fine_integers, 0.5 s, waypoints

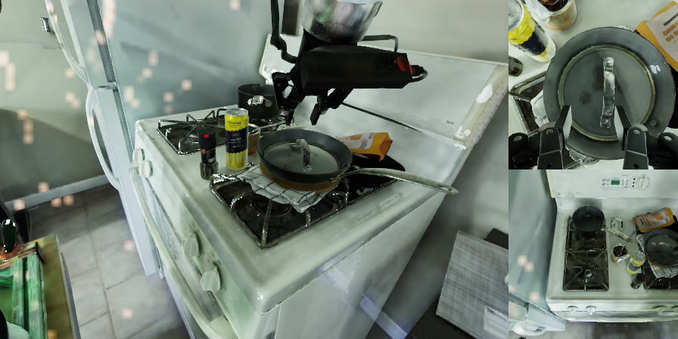R 583 -63 177, 21 36 -91, 87 -49 0, 48. Camera 231 -365 341, 53 66 -53, 79 -61 4
58301,-6343,17685,-24818,-14527,-5480,4777

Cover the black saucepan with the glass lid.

60332,-6803,15758,-25133,-14590,-4946,4770
